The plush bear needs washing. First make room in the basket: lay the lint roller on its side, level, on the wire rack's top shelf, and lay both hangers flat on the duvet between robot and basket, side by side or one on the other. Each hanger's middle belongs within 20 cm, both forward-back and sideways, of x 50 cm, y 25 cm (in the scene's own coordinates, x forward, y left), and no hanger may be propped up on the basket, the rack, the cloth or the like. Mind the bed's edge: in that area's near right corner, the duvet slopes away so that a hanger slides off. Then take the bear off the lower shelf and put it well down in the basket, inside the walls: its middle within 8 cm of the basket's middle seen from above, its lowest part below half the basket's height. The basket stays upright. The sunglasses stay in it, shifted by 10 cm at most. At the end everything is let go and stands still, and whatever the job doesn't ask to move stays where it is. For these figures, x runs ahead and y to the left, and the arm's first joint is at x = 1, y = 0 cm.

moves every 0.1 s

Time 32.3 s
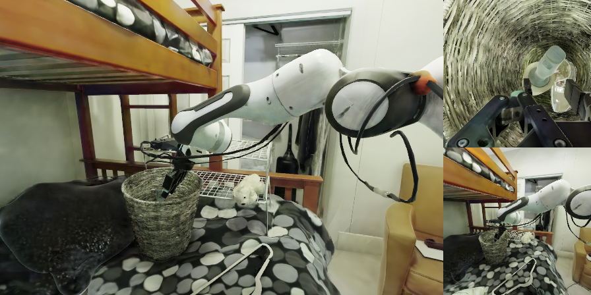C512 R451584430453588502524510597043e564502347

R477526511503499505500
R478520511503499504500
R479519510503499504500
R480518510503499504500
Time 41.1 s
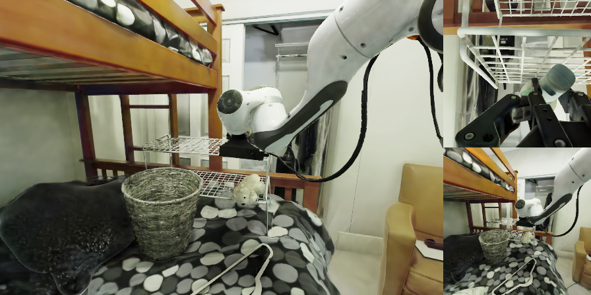C512 R527543465525548584405497530025e584472326

R521507502499498497490
R520507502499498497490
R519505500499499497490
R517504499
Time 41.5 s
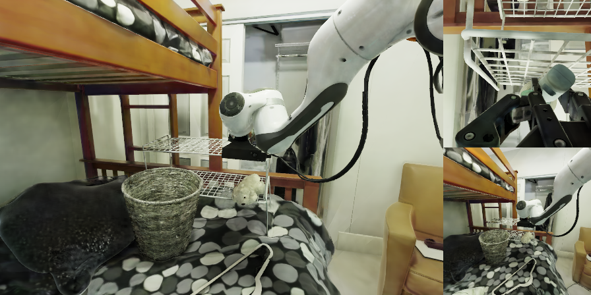C512 R528545466525548584404499529025e583472327

R515502498
R514501498
R514501498
R514500498
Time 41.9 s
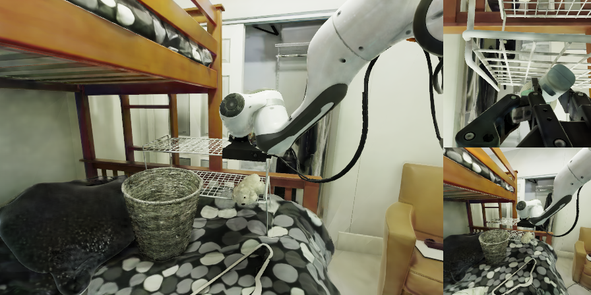C512 R529545466526548584404499529025e583472327

R513500497
R510500496
R506499495
R503498495
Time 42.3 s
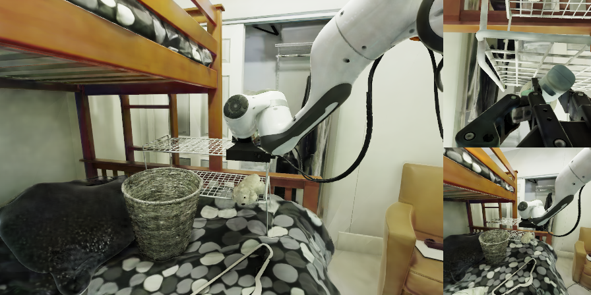C512 R532546466526548584404501529025e585472327

R501498496
R500499498
hold
R498501499
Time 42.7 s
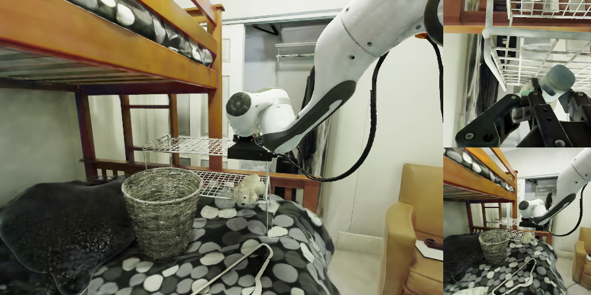C512 R533545465525549584404500529025e586471326

R498501500
R498500500
R498500500
hold
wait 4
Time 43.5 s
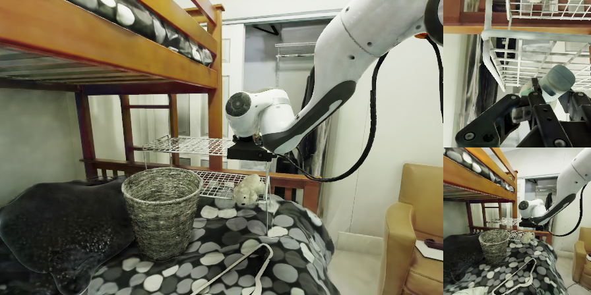C512 R532545465525549584404500528025e586471326

R500500501500500500529
R500500501500500500529
R500500501500500500529
R500500501500500500520
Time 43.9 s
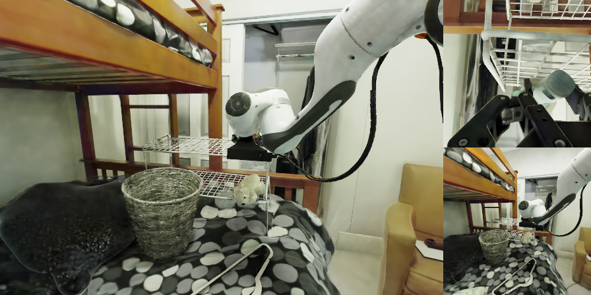C512 R532545465525549584404500528047e586471326

R500500501500500500512
hold
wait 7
R497494491
R494487482
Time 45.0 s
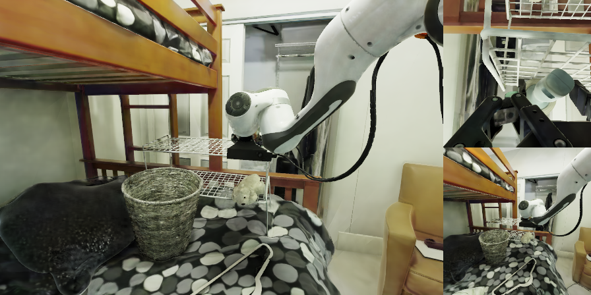C512 R532545465525549584404500528054e587470326

R490480469
R488475458
R486489453499500500507
R485507452497499500507
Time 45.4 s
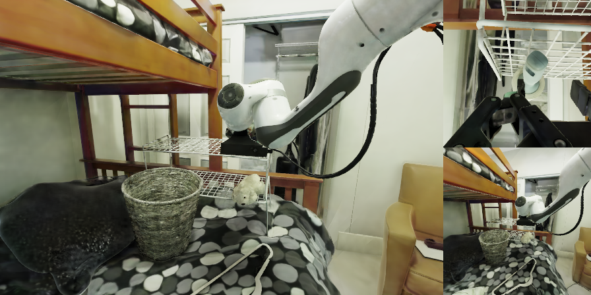C512 R526539457524548584404500528059e589469323

R489519458496499500505
R491530462496500501508
R492535465497501502509
R491539465497501502507
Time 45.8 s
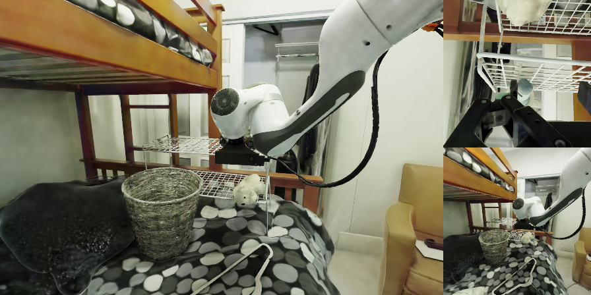C512 R521546447523550583403502525070e589468321

R491542465497501502508
R491544467497501502508
R491546469497501503506
R494534478498501502500
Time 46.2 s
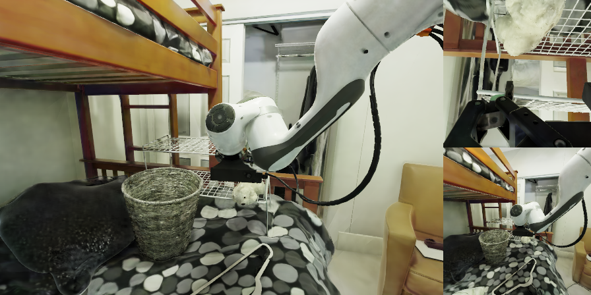C512 R518558439522553582403502524078e586469320

R495533480498501503507
R495531481498500503507
R495531481498500504505
R495530481498500503500
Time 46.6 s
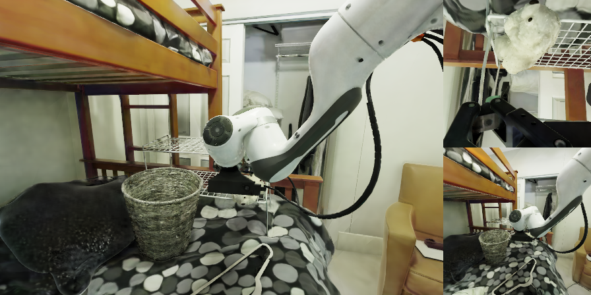C512 R516565435521555581403502524085e584470320

R495525484499500503500
R496521486499500503500
R496518488499500503500
R497516489499500503500
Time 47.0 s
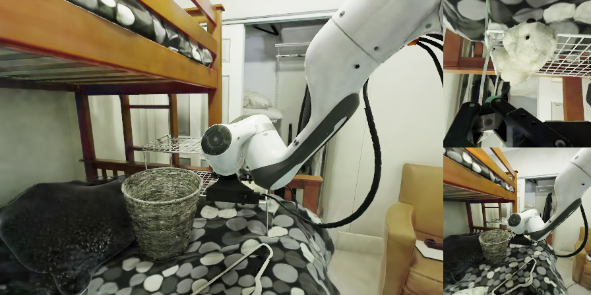C512 R515570432521556580403502523085e582471320

R498515489500500503500
R498515489
R498515489499500503500
R498514489
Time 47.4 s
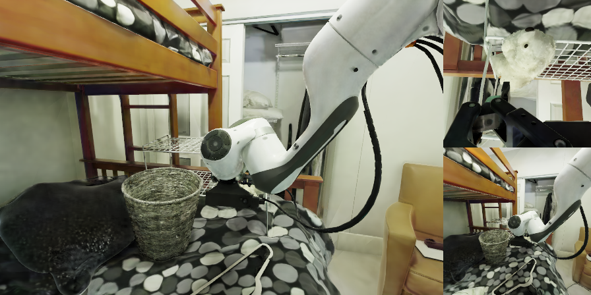C512 R514573431520556580403502523085e581471320

R499511491
R500509492
R500507493
R500507493
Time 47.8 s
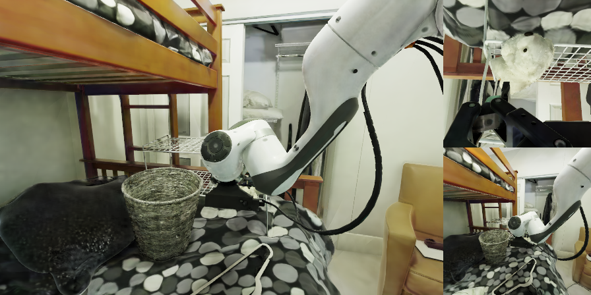C512 R514574430519557580403501523085e581472320

R500506494
R500503496
R500501498
hold
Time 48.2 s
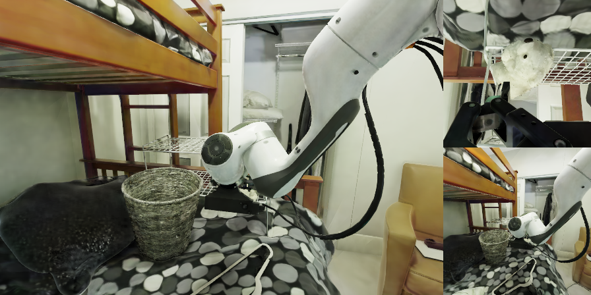C512 R514576429519557580403500523085e581472320

hold
hold
R504506510500499500500
R508514520
R513523531500498500500
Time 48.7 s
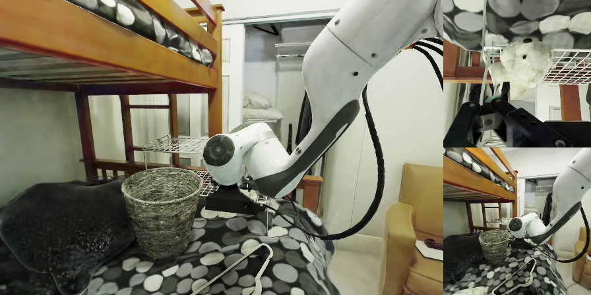C512 R514577430518557580402499522085e580472321

R516529539
R513527536
R508523535
R501518532
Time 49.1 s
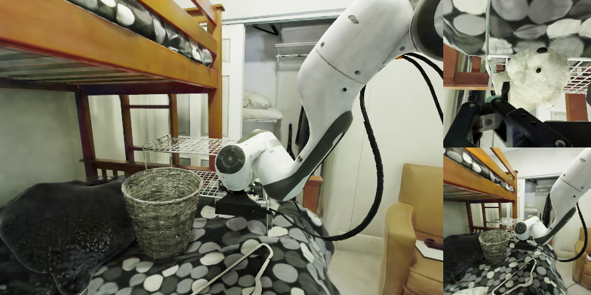C512 R520585438517558579402500521085e577475325

R498515530
R497513528
R497511526
R497509523
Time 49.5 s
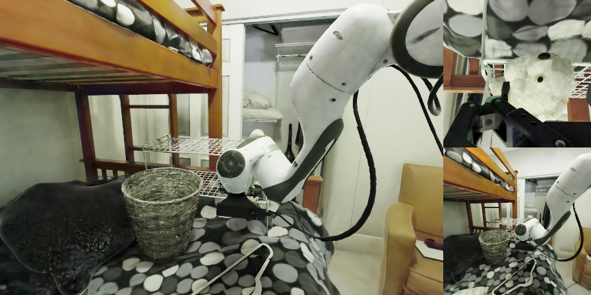C512 R521588443517558579402500521085e574478327

R497507522
R498506520
R498506520
R498506519
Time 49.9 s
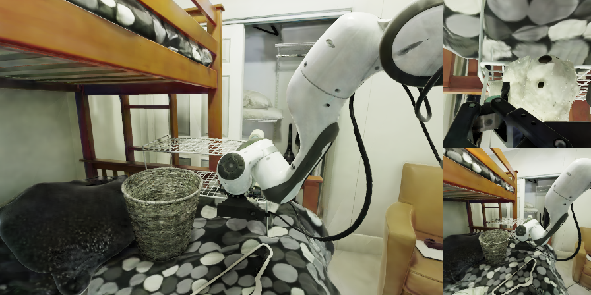C512 R521590446518558579402500521085e572480329

R498505518
R498503516501499500460
R497502514501499500460
R497501512501499500460
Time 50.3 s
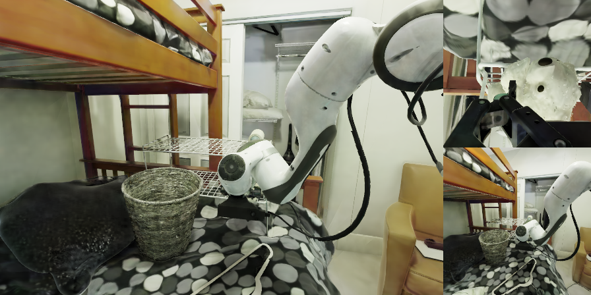C512 R521591448517558580402500521068e571481330

R497500511502500500460
R498500511501500500460
R499501511501500500460
R499501510501500499460
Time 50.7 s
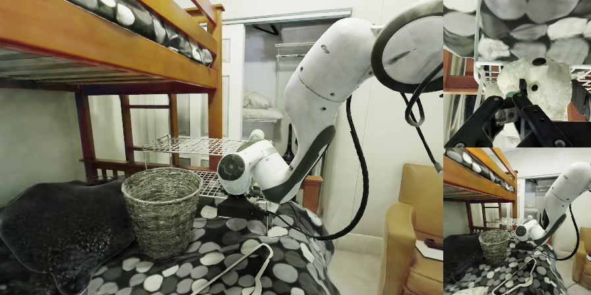C512 R521591449517558580402500521052e571482330

R499501507501500499460
R499502504500500500460
hold
hold
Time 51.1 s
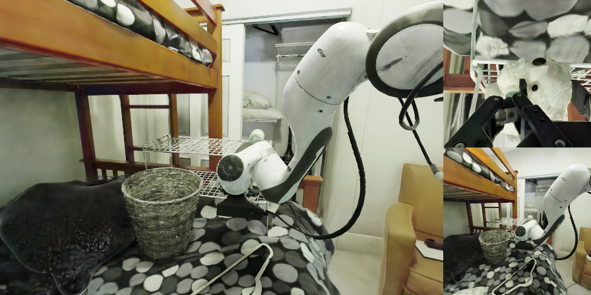C512 R520591451517557580402500521052e570483331

hold
hold
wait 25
R493493492499501501490
R485486486497502503490
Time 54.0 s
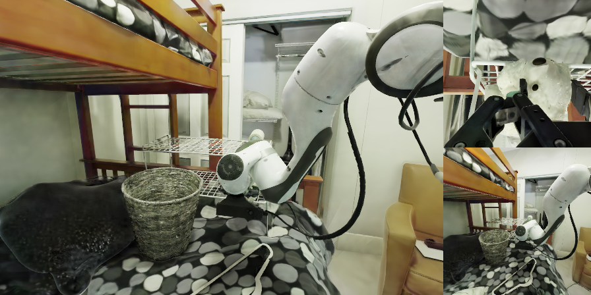C512 R520591450517558580402499521051e571483331

R473475475495504507490
R464465468494506509490
R459456462493508512490
R459449459493510513490
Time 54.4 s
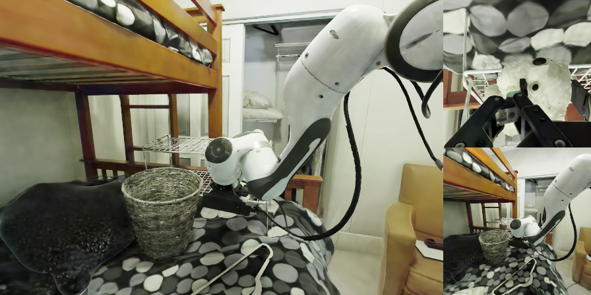C512 R509586440514567573404490527051e574479328

R459443460492511514490
R460442460492512513490
R459440465492511513490
R457439471493511512490
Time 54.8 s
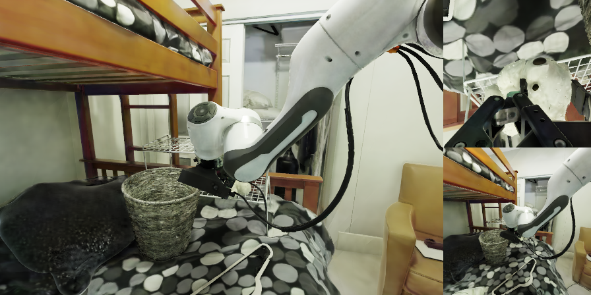C512 R496571427509577564410479539051e579474324

R453439480495509511490
R450439488496507511490
R446441495498505511490
R443443500498504511490
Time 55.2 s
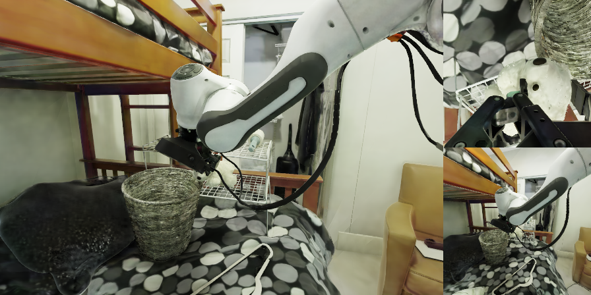C512 R482555421501581558416469545051e580473323

R438449505498504512490
R433454509498504512490
R433471514497504513490
R436485518496505513490
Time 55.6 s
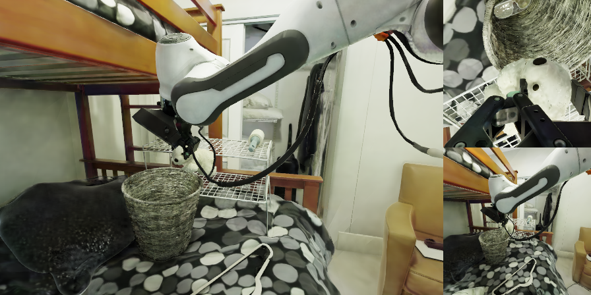C512 R465542419489583554423459548051e576476324

R442495520496505512490
R449510522494506512490
R453521522492507512490
R459525521492507512490
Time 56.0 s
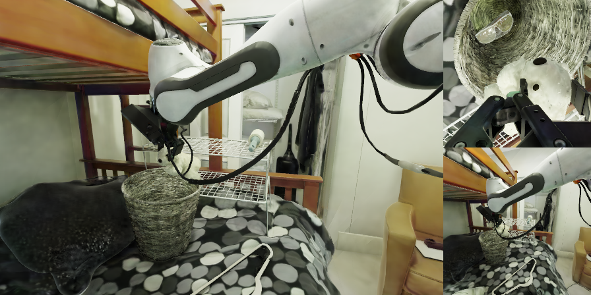C512 R453546423481586548430454555051e568484330

R464531521492507512490
R468536520492508512490
R470539519491509512490
R473541517490510511490
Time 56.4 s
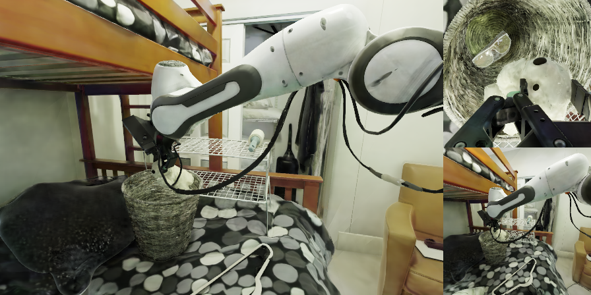C512 R447558427475588540438454564051e564492336

R474542516490510511490
R475543516490510511490
R479529513493508509490
R481530512493508508490
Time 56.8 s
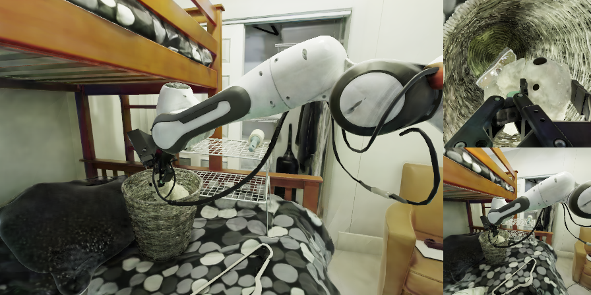C512 R444571430470590533446456572051e561500341

R481532510492509509490
R481538510490510510490
R483529509492508508490
R484530509493508507490
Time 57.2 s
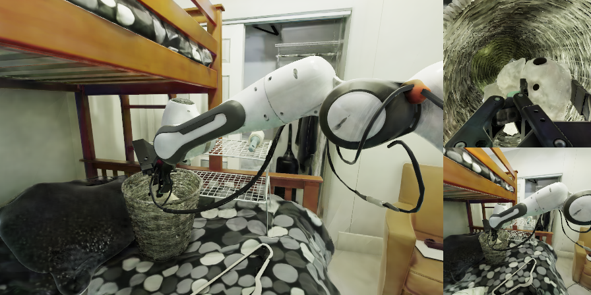C512 R442581432466590526454459579050e560506345

R485527508493508507490
R484526506493508507490
R485524505494507507490
R486520505495507506490
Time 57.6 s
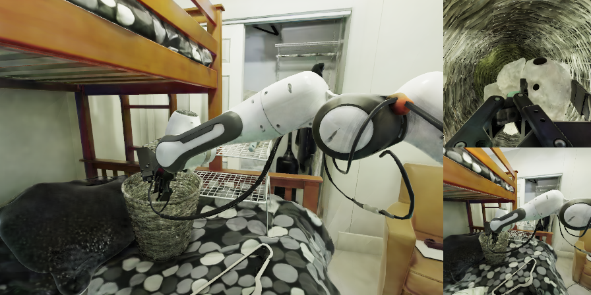C512 R441589433462590522460463584050e559512348

R487516504496506505490
R488513503496505504490
R488510503497505504490
R489510502497505504490
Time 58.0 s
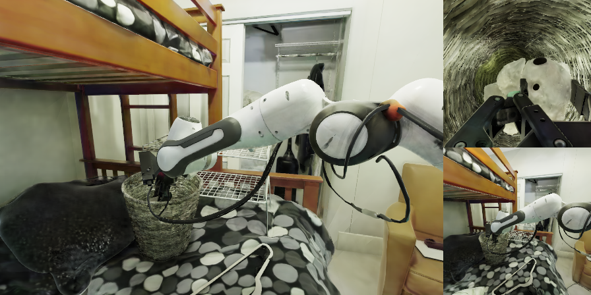C512 R440593434460589521464464586050e559514350

R489511502497505503490
R490513501496504503490
R491515500496504502490
R492515500497504501490
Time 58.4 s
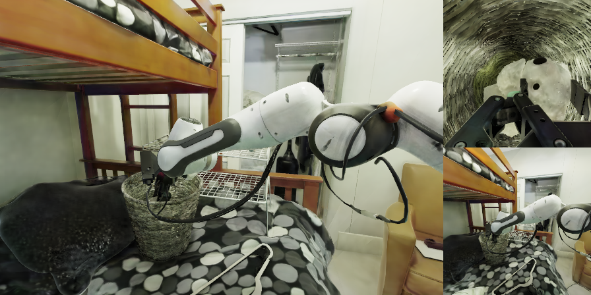C512 R439593435458588520466464587050e559515350

R493515499498503500490
R494515499498503500490
R495515499498503500490
R495514499498503500490
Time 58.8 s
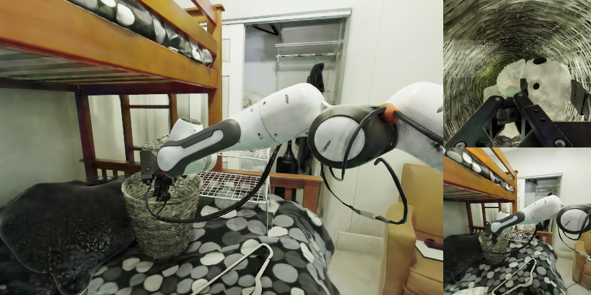C512 R439593435457588520467464587050e559516350

R496514499498503500490
R496514499498503499490
R497514499498502499490
R498514499
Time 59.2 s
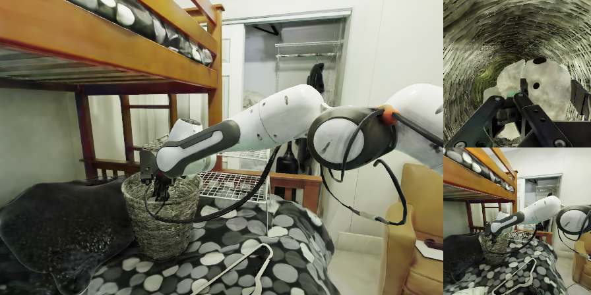C512 R438593435456588520468464588050e559517350

R499514499
R499514499
R500514499
R500514499498502498490
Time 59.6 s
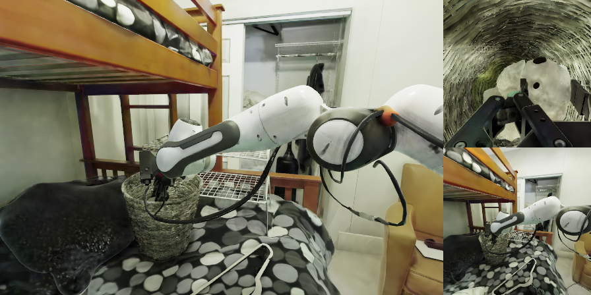C512 R437593435456588520468464588050e559517351

R501513500498502498490
R501513500498502498490
R501513499498502498490
R501513500499502498490
R501513500499502498530
R502513500499502498530
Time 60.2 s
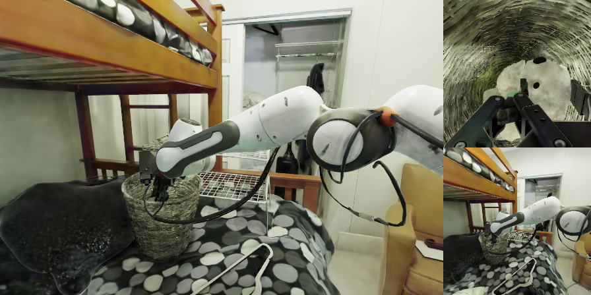C512 R437594435456588519468464588054e558518351

R502513499499502498530
R501511500499502498522
R500505501499501499514
R498497502500501499505
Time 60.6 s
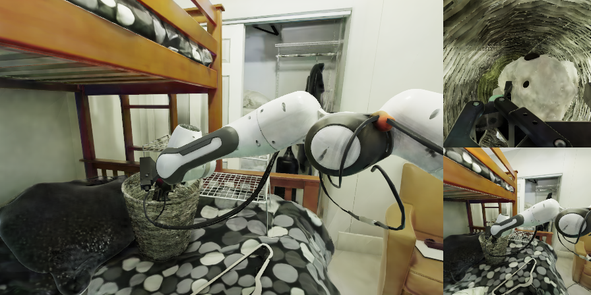C512 R438599434458589518468467589080e558520351

R498492502
R498491502
R499493501
R500497500
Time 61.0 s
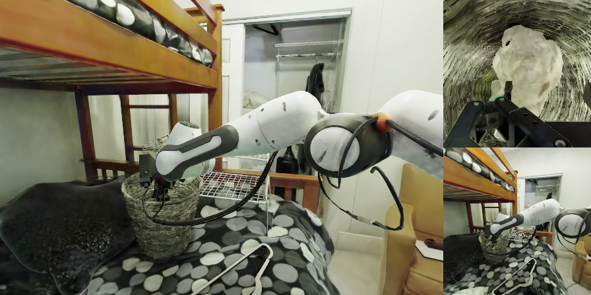C512 R438597435457589518469467589080e558520351

hold
R500502499
R500502499
R504490497
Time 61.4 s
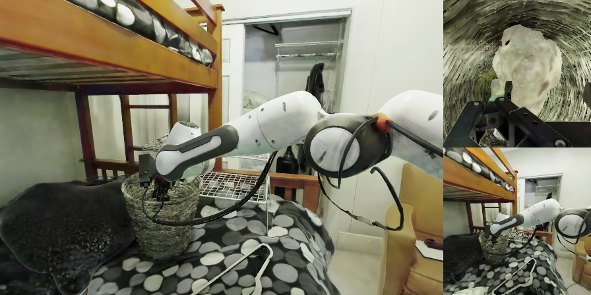C512 R438597435458589519469466589080e558520351

R508479495
R513465493
R519454490
R527448486500499499500
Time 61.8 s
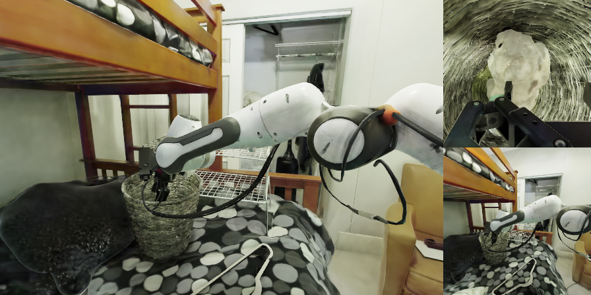C512 R438588435457588520469464588080e559515350

R534447483500498499500
R545445479499498498500
R554444476498497498500
R560442474498497498500
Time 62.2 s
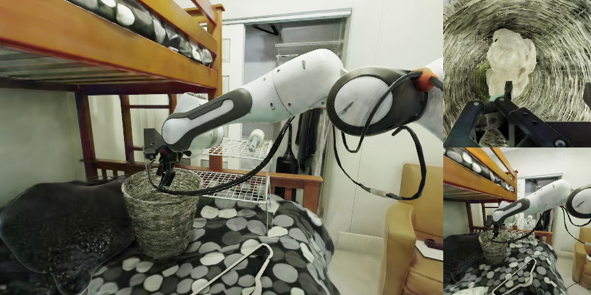C512 R445572434457588522470463588080e565500346

R564442471498496498500
R552460472498496499500
R550463469498496499500
R549464467497496500500
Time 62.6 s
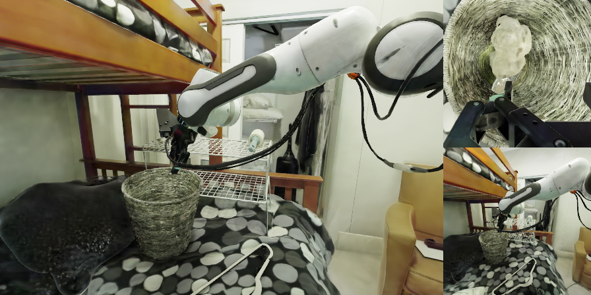C512 R457556431458588523470463588080e575485341

R545467468498496500500
R542469470498496501500
R533480474498496501500
R524492477498496500500
